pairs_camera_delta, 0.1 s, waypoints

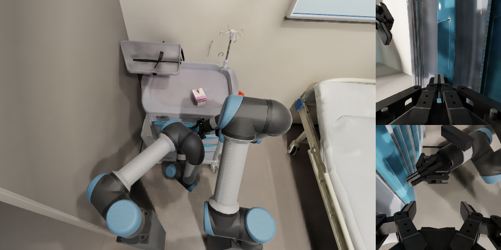R 36 47 1245, -73 35 58, -5 83 -56, 70. L -33 46 1368, 5 -99 -9, 1 -9 100, 1. Camera 1008, 3 -57 -82

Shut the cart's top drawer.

R: position x=+0 y=+0 z=+0 rotation rx=-0.3 ry=-0.1 rz=+0.0 grip=+1 | L: position x=+0 y=-11 z=+6 rotation rx=+0.3 ry=+0.2 rz=+0.0 grip=-1
